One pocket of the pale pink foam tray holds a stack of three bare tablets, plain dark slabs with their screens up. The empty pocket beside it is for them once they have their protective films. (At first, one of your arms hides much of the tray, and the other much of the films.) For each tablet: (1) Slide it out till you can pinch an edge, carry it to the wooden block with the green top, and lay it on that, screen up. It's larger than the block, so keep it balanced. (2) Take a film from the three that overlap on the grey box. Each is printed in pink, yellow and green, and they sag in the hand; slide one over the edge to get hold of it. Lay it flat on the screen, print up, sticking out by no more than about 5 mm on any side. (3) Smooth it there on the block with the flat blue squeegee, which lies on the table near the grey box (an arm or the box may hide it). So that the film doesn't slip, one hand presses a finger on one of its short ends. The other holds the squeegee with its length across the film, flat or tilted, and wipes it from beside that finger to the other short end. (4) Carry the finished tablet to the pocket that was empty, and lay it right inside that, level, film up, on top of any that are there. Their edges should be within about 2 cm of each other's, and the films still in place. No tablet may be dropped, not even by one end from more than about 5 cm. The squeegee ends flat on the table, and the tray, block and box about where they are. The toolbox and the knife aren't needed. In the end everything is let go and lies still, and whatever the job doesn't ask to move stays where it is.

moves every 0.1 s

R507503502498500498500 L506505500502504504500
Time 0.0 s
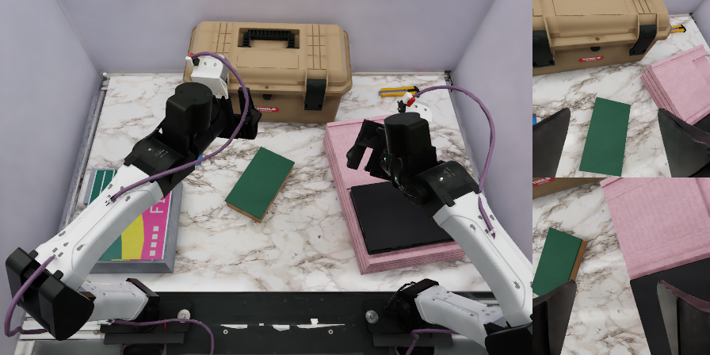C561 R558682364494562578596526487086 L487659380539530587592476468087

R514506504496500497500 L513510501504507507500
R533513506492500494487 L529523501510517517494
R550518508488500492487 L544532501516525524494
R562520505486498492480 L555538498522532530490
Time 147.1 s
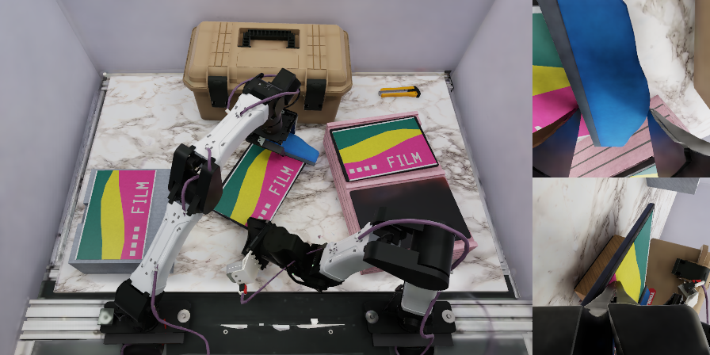C561 R489728345427545551463411527000 L513725403506597524541475588066

R501502499 L500500502
L500500504501499500490
R501502500 L500499508503498499490
L500499513505497499490
L500492515507497498490
L500484517510496497490
R500502499 L498473513512496496490
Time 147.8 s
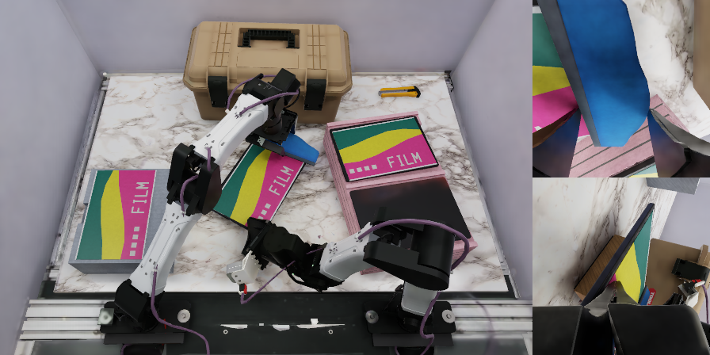C561 R489728345427545551463411527000 L513725403507596525540474588066

R500502499 L496462509514497495490
R501502499 L486457498513499497490
L479451487512503498490
R501486500 L469449486510517503490
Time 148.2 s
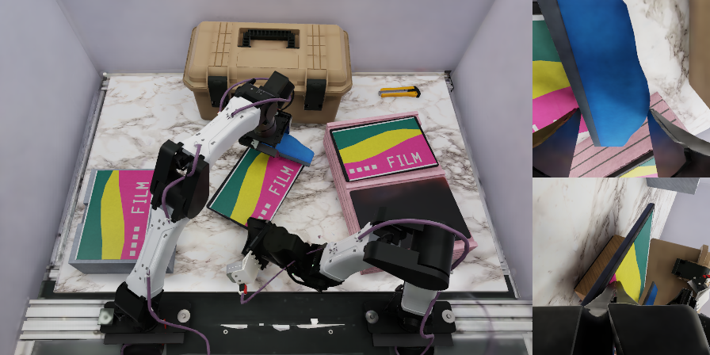C561 R489728345427546551463411527000 L508720399506595531540469586066

R501470500 L462451492510531509490
R504458506497502500514 L454456500509546515490
R505448513497505503506 L446466498506555521490
R507440534496512509508 L441470492503561525490
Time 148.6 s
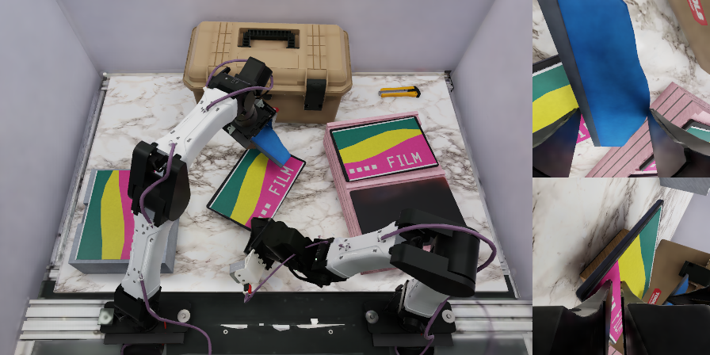C561 R492725344432556547455417533007 L494711400506593535570471565066

R512439550494518513500 L441464489502565526490
R520439562492524517510 L443459489502568524490
R526439567491526519509 L442458489502569523490
R531437564491527521513 L441462490500570522490
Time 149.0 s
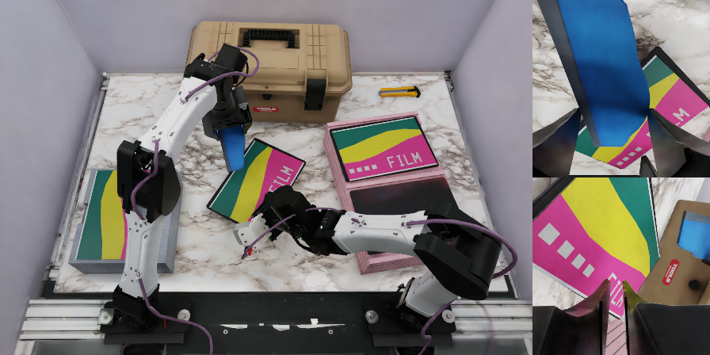C561 R502719360442562553467423554015 L476707399502595532599493515066

R535435562492527522508 L440466492499570522490
R540433557493527523513 L442471495498570521490
R543432554494527523508 L444476497497570520490
R547431549495528524513 L447480499495571518490
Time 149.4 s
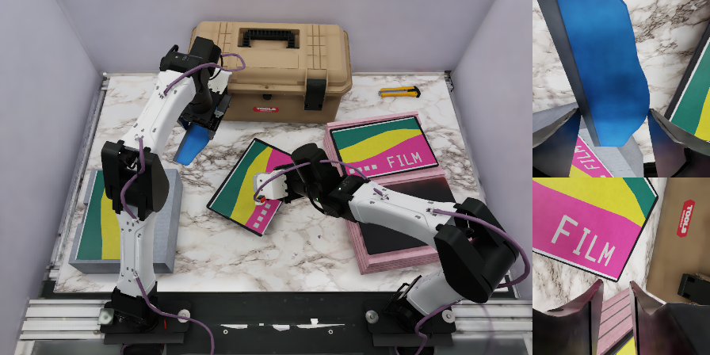C561 R518711375452566558493431572029 L457704399499596527589513457066

R550431545496528523508 L449484500494571517490
R554430538497528523513 L453489501493571515490
R556429533499528523508 L456493501492571513490
R558428526500528523513 L464500500491566510490
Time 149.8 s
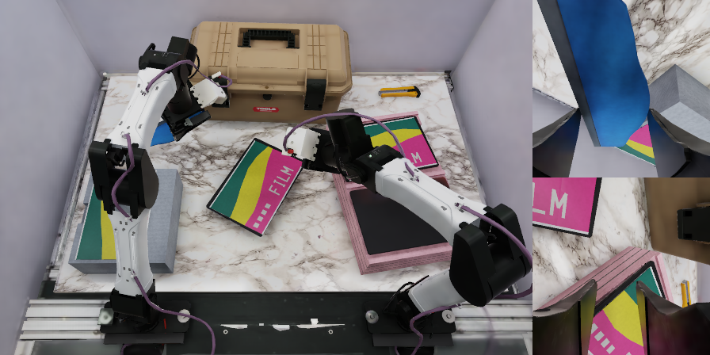C561 R538703384461569561525444579044 L441705401497598520546519414066

R559428522501528523508 L471504500491561508490
R560428515501529522512 L482512500493550504490
R561429510502529522508 L490518500494541502490
R560430502503529521513 L498525500496528499490
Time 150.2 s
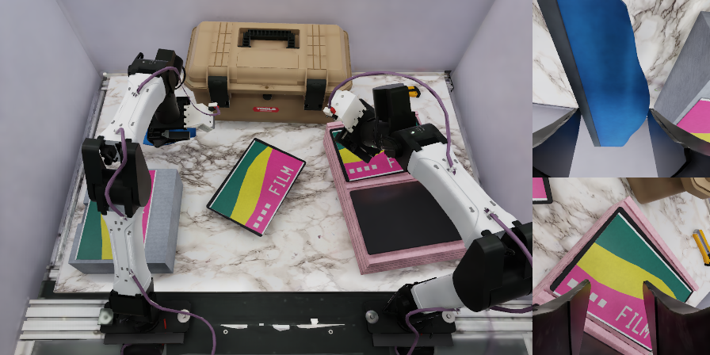C561 R558692386469571563557460572057 L432713399496599510504510401066

R559430497504529521508 L503528504498518497490
R556430490505529521512 L506531505500511496490
R554431486506529520508 L507534506500507495490
R549433480506528519513 L507538505499504495490
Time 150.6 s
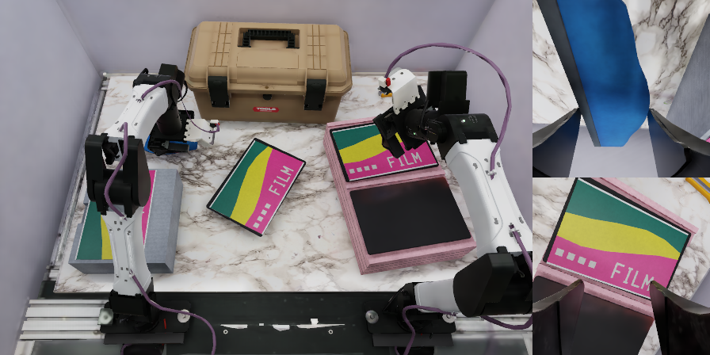C561 R577681380477572565582479553071 L432723399497600508494508401066

R546435476507528518508 L506538505498503495490
R538439476508525516510 L506537505498502496490
R532444477509523514505 L506536502497502496490
R523450481510518511507 L505530501498502496490
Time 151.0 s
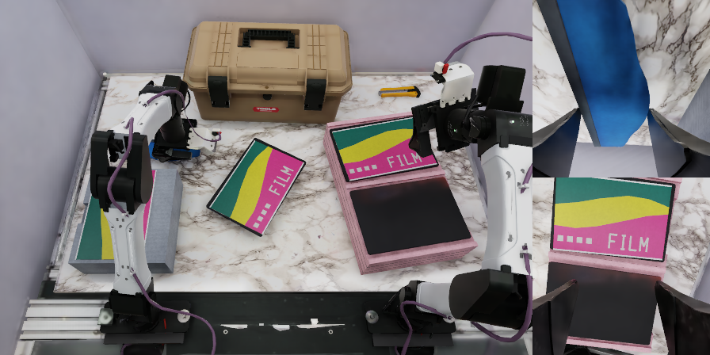C561 R588673371482573566595495531082 L432732400497600508493508401066

R518454486511515508500 L506524500498502496490
R512459493512511504500 L506519500498502496490
R510461499514508501500 L506517500498502496490
R507464504515505498500 L505514499498502496490
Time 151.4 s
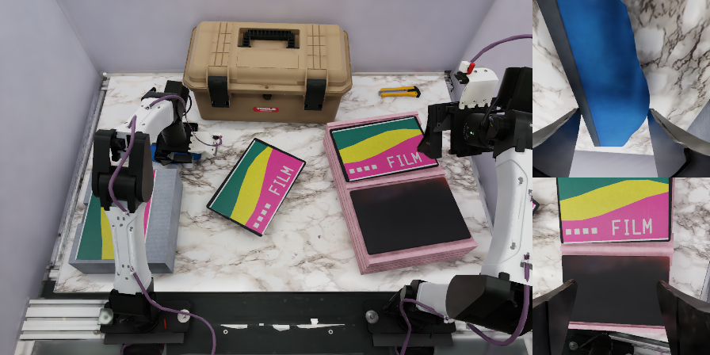C561 R592670365483574565598507518085 L432738401497600509493509401066

R507465508516503496500 L505513498497502496490
R508465511517502494500 L505510497497502496490
R508464512518501494500 L505508497497502496490
R508464513518501493500 L505508496496502496490
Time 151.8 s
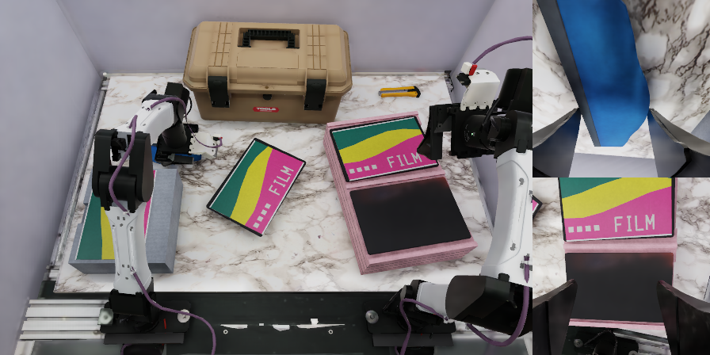C561 R591670364483575564598509516085 L432739401497599510493509401066

R508464513518501493500 L505507496496502496490
R508467513517501493500 L505506496496502496490
R508474514515501494500 L505506496496502496490
R508485514511501495500 L505506496496502497490
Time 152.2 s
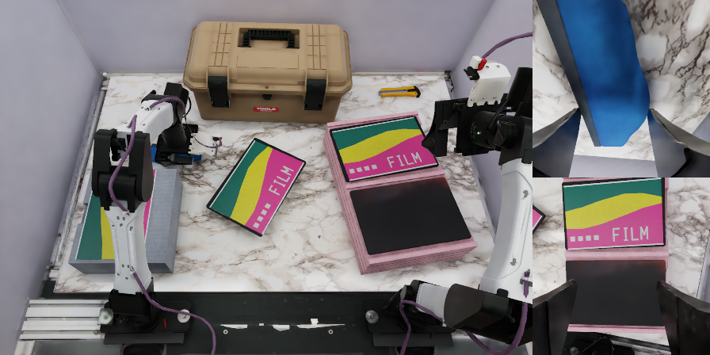C561 R592662364485568572599504517085 L432739401499600509493509401066

R508493514507501497500 L505505496496502498490
R506497512504501497500 L505503497497501498490
R505500508 L504501497497501499490
R503503505 L504501496
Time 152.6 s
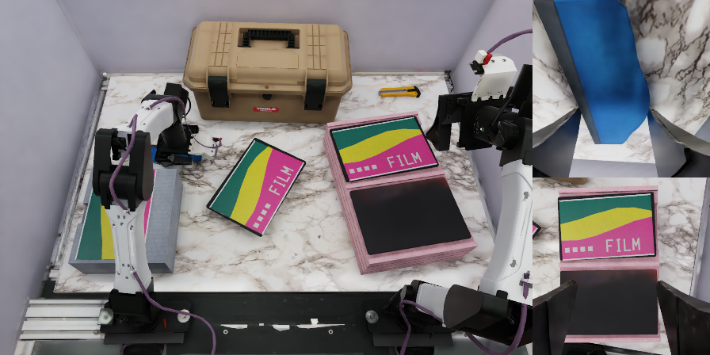C561 R593659366488564576599501515085 L432740401499600508492508401066

R501504503 L504501497
R499505501 L503501497
R499505500 L502500497
R498504499 L501500497
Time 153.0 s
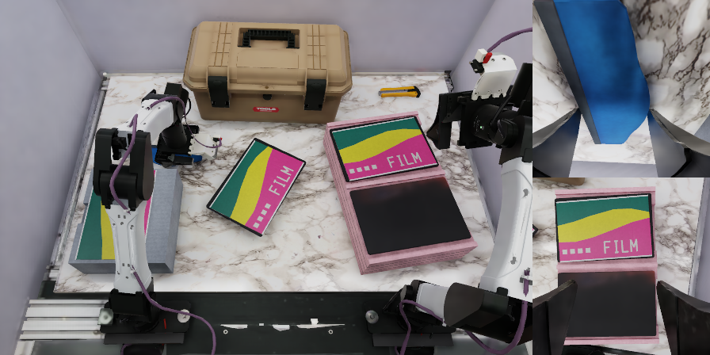C561 R594660367489564576599500515085 L432740401500600507491507401066

R499503498 L501500497
R499503498
R499503498
R498503498
R499503498
R499502498
R499501498
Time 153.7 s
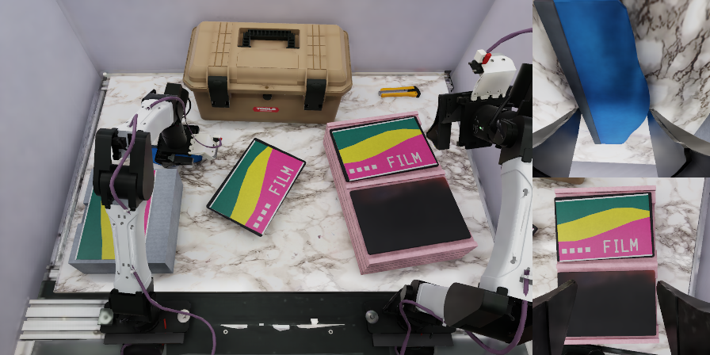C561 R594660367488564576599500515085 L432740401500600507491507401066

R499501498
hold
hold
hold
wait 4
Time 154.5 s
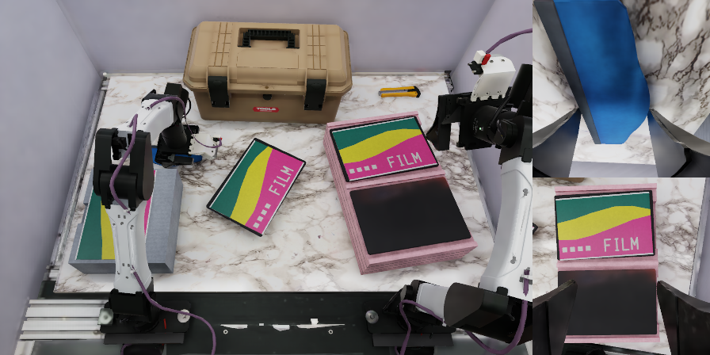C561 R594661367488565575599500515085 L432740401500600507492507401066

L500500498500500500515
L500500499500500500515
L500500499500500500514
L498500501
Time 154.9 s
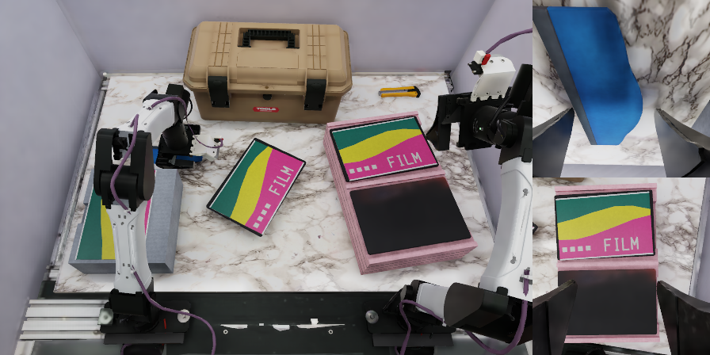C561 R594661367488565575599500515085 L434740399501600504493504400079

L496500505
L496500506503501501500
L497500506503501501500
L498484506503501501500
L498468506503501501500
L503454504504503502500
L510440504507504502500
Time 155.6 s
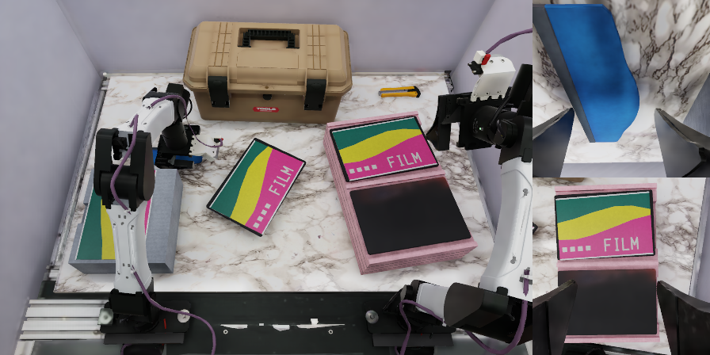C561 R594661367488565575599500515085 L433739397501600501493501400079

L525433502513507504495
L538429501519509505495
L549433494524511506492
L551443485525511507495
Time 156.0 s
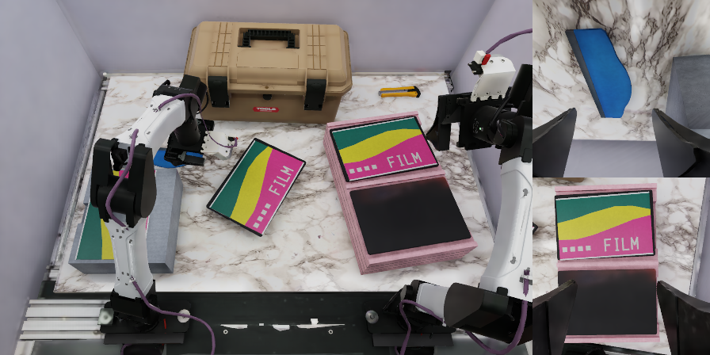C561 R594661367488565575599500515085 L444724393500600509484509402074

L547453482526510506492
L544455485529509504494
L540458484531508501492
L539458483533507499495
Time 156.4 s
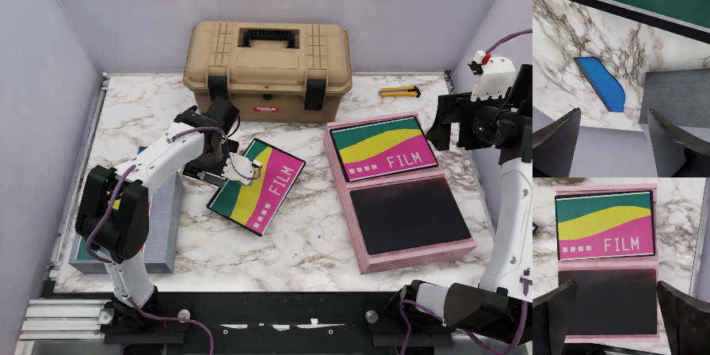C561 R594661367488565575599501515085 L460716379498597523469521407066

L538462479534507495494
L537465477535507492500
L534473472535506488500
L531477470535506485500
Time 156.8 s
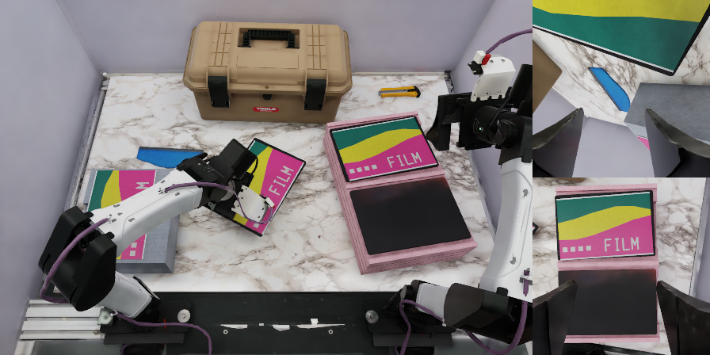C561 R594661367488565575599501515085 L471713361507589545456543421061

L527484468535505480500
L524488467534505476500
L520493471532503473500
L518495477530502471500
